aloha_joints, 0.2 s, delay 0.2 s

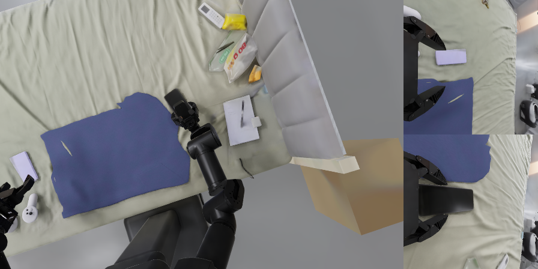R joints -24 -27 30 -53 -28 23 12, 545 -319 7, 62 17 -77, 27 -96 0, 83. L joints 6 34 12 -103 33 58 -1, 455 440 131, 62 1 -78, 2 -100 1, 94. Camera 331 -357 1195, 5 -1 -100, -32 -95 0
[0.110, 0.589, 0.202, -1.795, 0.582, 1.007, -0.025, 1.00, -0.424, -0.469, 0.519, -0.918, -0.481, 0.410, 0.207, 0.87]

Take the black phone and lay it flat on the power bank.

[0.171, 0.806, 0.030, -1.962, 0.554, 0.924, -0.277, 1.00, -0.322, -0.627, 0.495, -1.363, -0.562, 0.647, 0.171, 0.44]
